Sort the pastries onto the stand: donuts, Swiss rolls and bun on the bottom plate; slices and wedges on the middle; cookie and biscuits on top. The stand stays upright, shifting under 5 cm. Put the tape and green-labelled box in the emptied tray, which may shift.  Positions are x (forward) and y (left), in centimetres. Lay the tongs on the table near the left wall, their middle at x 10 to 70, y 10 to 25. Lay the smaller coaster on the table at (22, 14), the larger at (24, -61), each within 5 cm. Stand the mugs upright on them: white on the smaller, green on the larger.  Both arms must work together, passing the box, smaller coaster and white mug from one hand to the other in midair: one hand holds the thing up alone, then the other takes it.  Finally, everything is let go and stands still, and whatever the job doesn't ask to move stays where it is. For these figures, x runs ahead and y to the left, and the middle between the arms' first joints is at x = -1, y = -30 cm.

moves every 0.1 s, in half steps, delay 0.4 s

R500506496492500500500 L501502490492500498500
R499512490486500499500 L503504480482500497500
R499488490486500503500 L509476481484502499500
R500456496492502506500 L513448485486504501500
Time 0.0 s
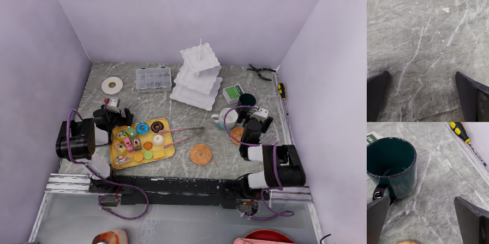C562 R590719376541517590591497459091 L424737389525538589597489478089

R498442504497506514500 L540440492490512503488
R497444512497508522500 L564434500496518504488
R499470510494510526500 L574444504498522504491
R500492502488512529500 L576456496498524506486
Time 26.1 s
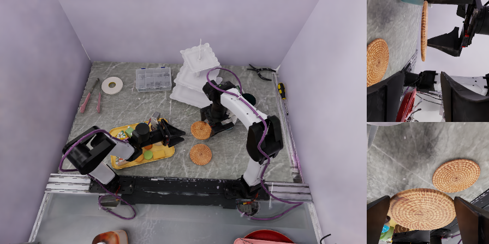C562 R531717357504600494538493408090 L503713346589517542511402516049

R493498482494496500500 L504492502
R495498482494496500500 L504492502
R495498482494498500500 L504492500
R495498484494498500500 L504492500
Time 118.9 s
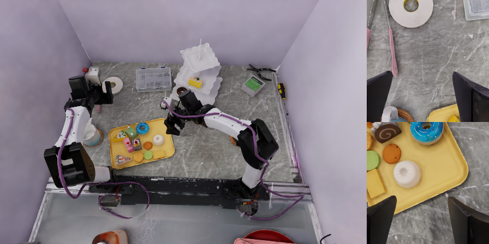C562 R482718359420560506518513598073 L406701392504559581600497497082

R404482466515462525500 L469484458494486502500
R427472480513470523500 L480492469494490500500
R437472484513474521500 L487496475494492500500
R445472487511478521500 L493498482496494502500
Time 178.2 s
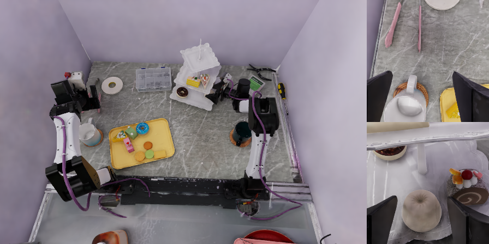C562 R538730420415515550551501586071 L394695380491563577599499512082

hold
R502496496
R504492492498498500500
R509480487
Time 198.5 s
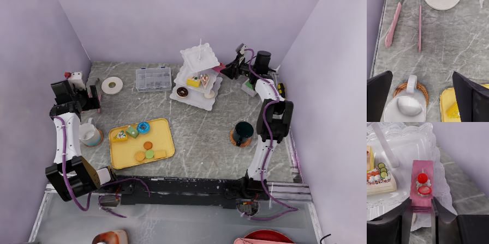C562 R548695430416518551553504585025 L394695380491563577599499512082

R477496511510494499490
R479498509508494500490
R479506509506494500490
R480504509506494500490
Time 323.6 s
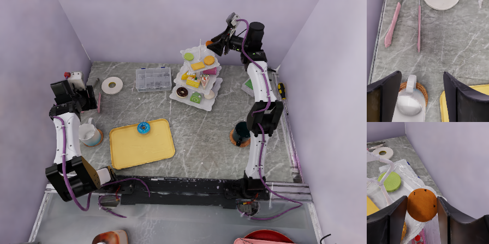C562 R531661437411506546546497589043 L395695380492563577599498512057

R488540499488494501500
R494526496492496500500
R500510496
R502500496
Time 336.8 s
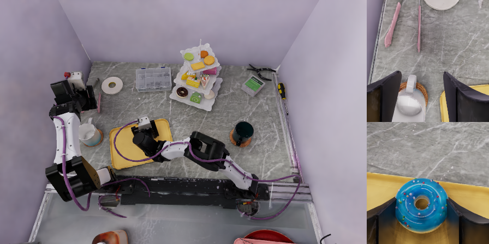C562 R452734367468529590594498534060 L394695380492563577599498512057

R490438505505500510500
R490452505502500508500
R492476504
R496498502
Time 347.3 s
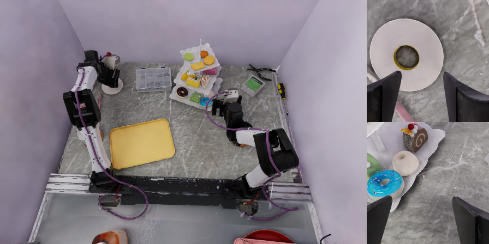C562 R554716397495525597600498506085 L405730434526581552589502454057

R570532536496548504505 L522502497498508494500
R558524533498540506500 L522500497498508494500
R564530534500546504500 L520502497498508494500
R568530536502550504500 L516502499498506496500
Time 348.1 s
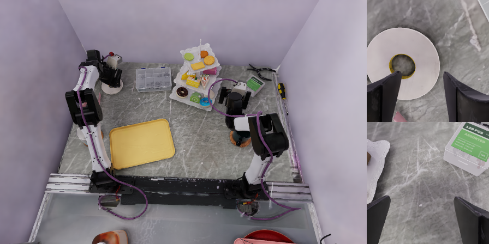C562 R570724410530528591595498469090 L408731434530581551587499450057

R557530517504542504500
R555526509504540502500 L496498502
R555524513504540502500
R542522504502530502500
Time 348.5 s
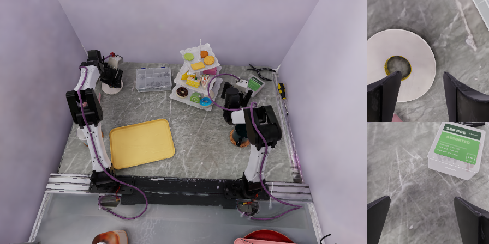C562 R577728417547526584588499452090 L409731434531581549586498449057

R536522498500526502500
R532520496500524502500
R528522502500522502500
R528526498498520500500
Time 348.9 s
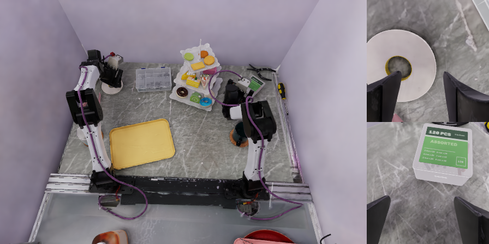C562 R583731421559524577579500439090 L409731434531581550586498449057

R528528494496518500500
R521522491496516500500
R520520495496514500500
R518520497496514502500
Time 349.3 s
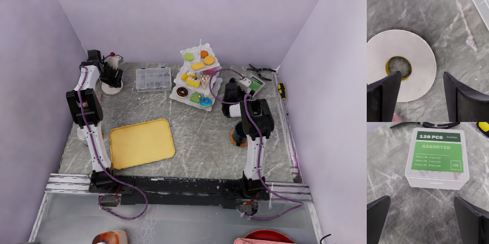C562 R586732423565522573575502433090 L409731434531581549586498449057

R518522497496512502500
R516522491496510502500
R513520487494508500500
R511516487494508500500
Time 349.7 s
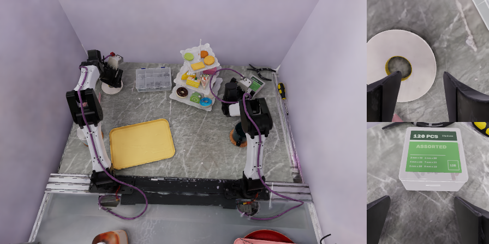C562 R588734424568521570572502430090 L409731434531581549586498449057

R509514487496508500500
R509514487496508500500
R509514487496506500500
R507512490494506500500
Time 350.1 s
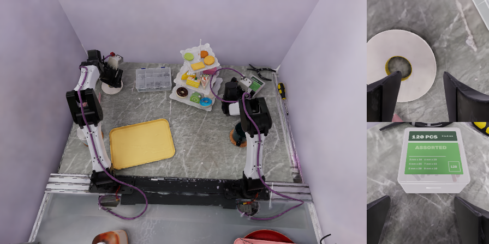C562 R588735425569521569571502429090 L409731434531581549586498449057

R506510492
R504508494
R502502498
hold
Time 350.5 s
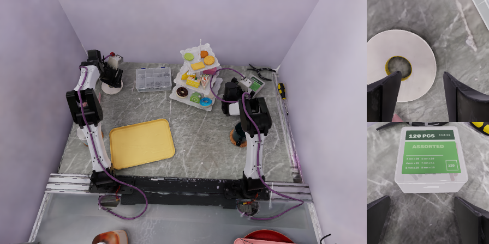C562 R589735424570522568569502428090 L409731434531581549586498449057

hold
hold
hold
hold
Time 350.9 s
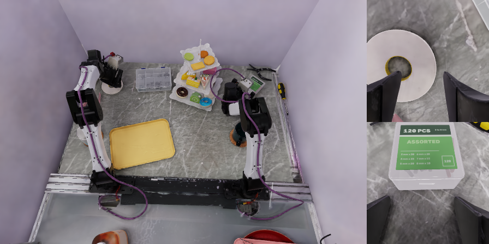C562 R589737423571523566568500427090 L409731434531581549586498449057

hold
R500498500502498500491 L500506504
R500498500502498500491 L500510508504498500500
R500498500502498500493 L501522510
L501532510
R498500500500498500510 L502546502500500500500
R498502500500498500510 L504556494
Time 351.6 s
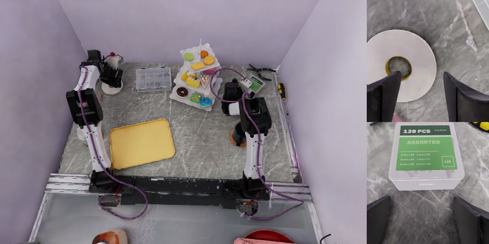C562 R590736423571523566568501427081 L409732434531581549586498449057

R498502498500498500508 L506552492
L505542490496498500500
R500506500 L504526494
R502508502 L504518496
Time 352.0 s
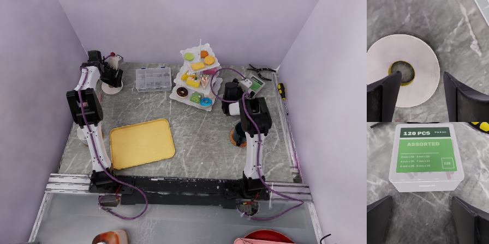C562 R590736423571522566568501427090 L409734436530580551586500449057

R506512506 L504516496
R510514507 L506516496
R515516511 L506516494
R515512517 L506516494
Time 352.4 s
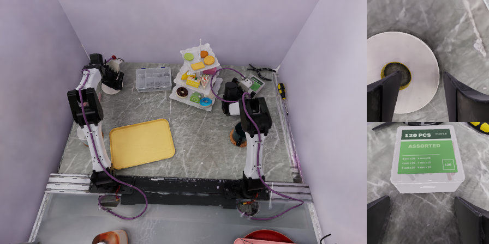C562 R590735424571522567568503427090 L408737435530581551586500449057

R511506519 L506516494
R509506518 L504508496
R505506512
R500506508
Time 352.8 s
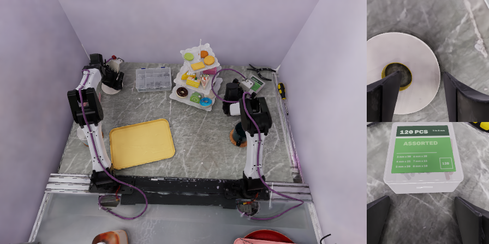C562 R592737424571522566568502426090 L409738435530581550586500449057

R500506508
R502504506
R504504504
R508504500
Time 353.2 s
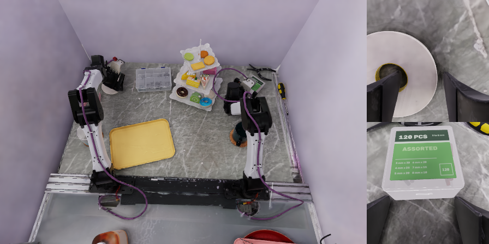C562 R593737425571522567568502427090 L409740435530581550586499450057

R510506495
R512506491
R514506491
R516508491
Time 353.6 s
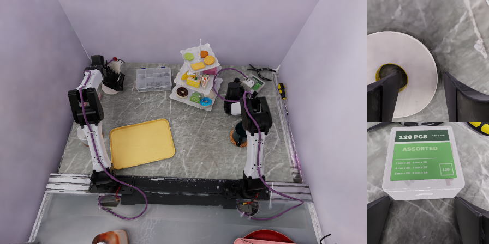C562 R593737425571522567568502427090 L409740435530581550586499450057

R516508493
R516508497
R514508499
R514508503
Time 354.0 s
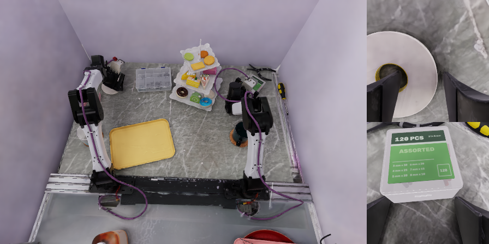C562 R595737426571522567568503427090 L409740435530581550586499450057

R512508501
R514508505
R516508507
R516506507
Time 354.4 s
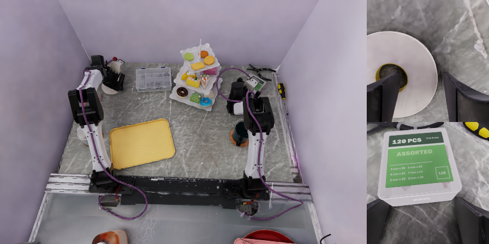C562 R597737426571522567568503427090 L409740435530581550586499450057

R514506507
R510508503
R506508504
R502508502
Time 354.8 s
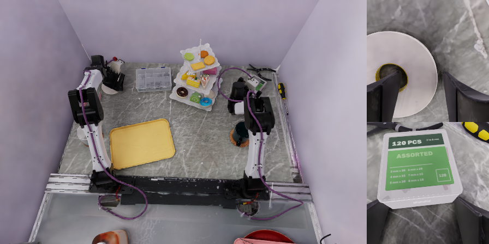C562 R599737427571522567569503427090 L409740435530581550586499450057

R502508502
R502508502
R502508502
R502508502
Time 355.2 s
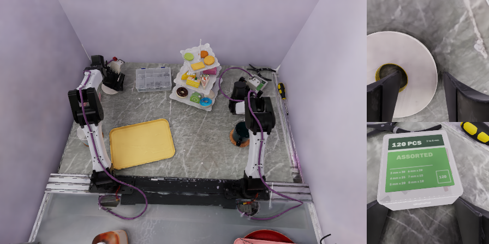C562 R600737427571522567568503427091 L409740435530581550586499450057

R500506500
R500506498
R500506498
R500506496
R500506496
R500506496
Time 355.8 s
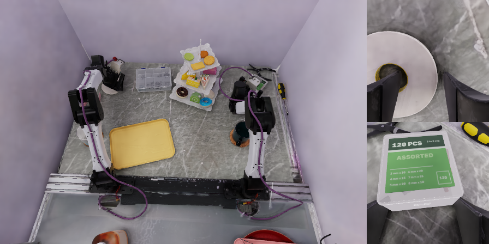C562 R600737428571522567568502427091 L409740435530581550586499450057

R500506496496502500485 L500500500500500500463
R500506496496502500485 L500500500500500500463
R500506496498502500486 L500500500500502500473
R500506496498500500486 L500498500500502500487
R500506496498500500486 L500498502500500500487
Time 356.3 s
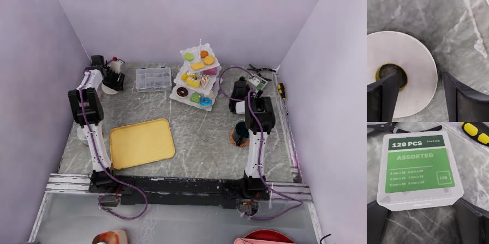C562 R600737428571522567568502427090 L409740434530581550586499450047

R500506496 L502498502500500500487
R500506496
R500506496
R500502496496500500490
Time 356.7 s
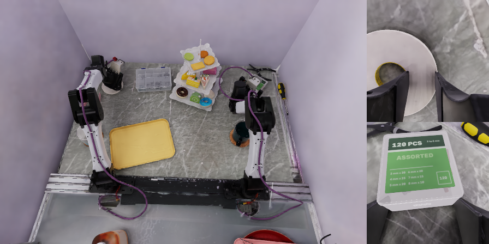C562 R600737428571522567568502427090 L409740434530582549586499450034

R500500494
R500488494 L500492498498500498490
R500476494494500500490 L502486494
R500462494 L502470496
R500448496 L502454500
R500444498500500498490 L500446504
R500440502 L499440512506500500490
R500442506508500498490 L499454512508500500490
R500442508510500497490 L500468508506500500490
R500442508510500497490 L500474506
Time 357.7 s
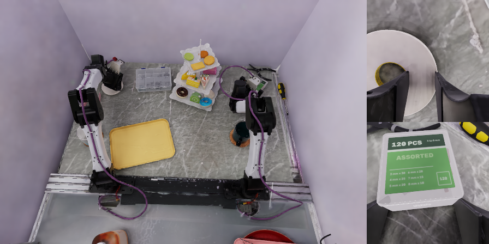C562 R600737426571526566568499427090 L409737433530583547586497450034

R500442508510500497490 L500474508506502500490
R500442508510500497490 L501474510508500500490
R500442508510500497490 L501472512508500500490
R501446510512500497490 L501474512508500502490
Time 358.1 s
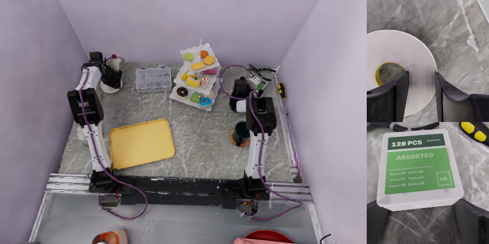C562 R600737426571526565568499427090 L409735433530583547586497450034

R499448512514500499490 L501474512508502502490
R499452514516500499490 L499476510508500502490
R499462514516500499490 L498478508506500500490
R499474512512500499490 L498484506
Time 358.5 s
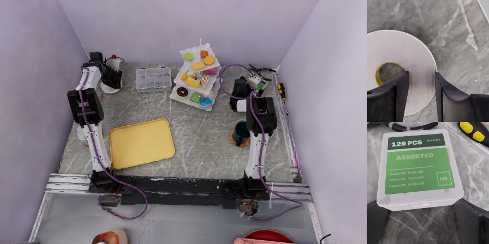C562 R600736425571528565568496427090 L409735433530583547586497450034

R499486510510500501490 L500492506
R500492506506502502490
R500496504 L502506500
L502506500
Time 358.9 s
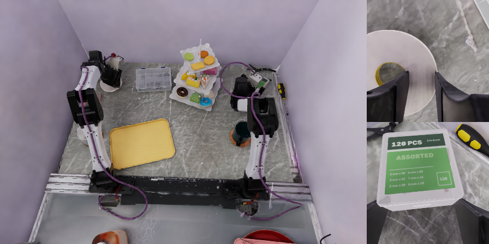C562 R600731426571525566568499427090 L409732434530582549586498450034

L502506500
L502506500
L500506500
L500506500
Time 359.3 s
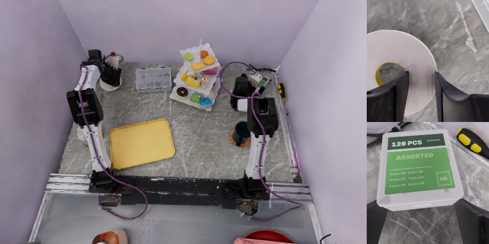C562 R601730427571523566568500427090 L409731434530581549586498450034

L500506500
R500504500 L500506500
R500506500 L500506500
R500504500 L500506500
R500506498 L500506500
R500506498 L500506500
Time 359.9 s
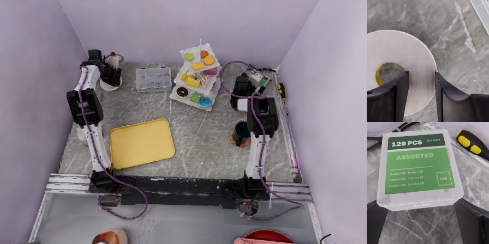C562 R601729427571523566568501426090 L409731434530581550586498450034

R500508498 L500506500
R500506498 L505504480490492503490
R500506498 L510504459482482505490
R500506498 L522496435474476506490
R500506498 L535490410468472508490
R500506498 L542476397466470508490
R500506498 L542466395471466510490
R500506498 L536466398475464509490
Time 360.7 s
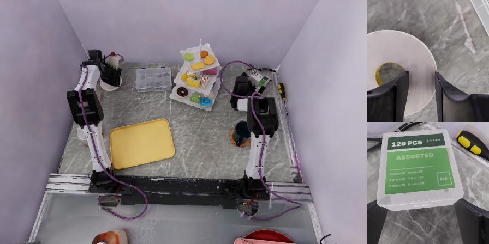C562 R601729427571523566568502426090 L410732433528583548588497453034

R500506498 L532474396477462509490
R500506498 L532480398480458509490
R500504498 L532484400485456511490
R500504498 L534486402489456511490
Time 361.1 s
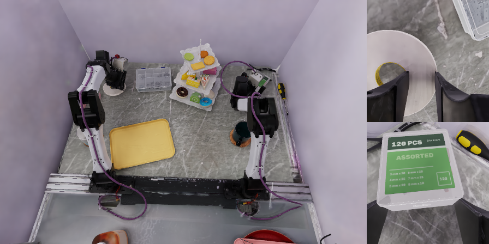C562 R601729427571523566568502426090 L419727421522588542593494464034

R500504498 L531488406497456512490
L527492410501456512490
L521494411505456512490
R500504500 L508498437505464510490
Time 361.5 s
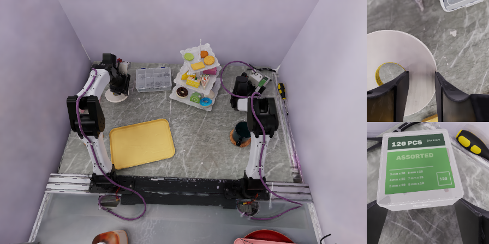C562 R601729427571523566568502426090 L427723407515591538598493479034

L504504436507464510490
L504512432509462512490
L509522411509460514490
L506514432509468512490
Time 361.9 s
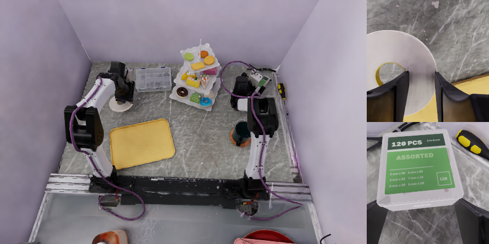C562 R601729427571523566568502426090 L434720394507591541600495494034

L500514438513466509490
L492522438517462509490
L491536416515460511490
L492528434513468511490
